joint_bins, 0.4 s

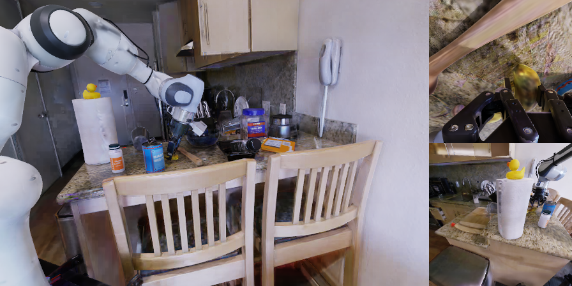R joints 8 23 -18 -101 30 108 -131, 603 -4 24, -13 37 -92, -95 -30 1, 36. Camera -165 -552 330, 88 39 -27, 39 -92 -6

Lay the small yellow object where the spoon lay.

126 128 130 128 127 129 128 1
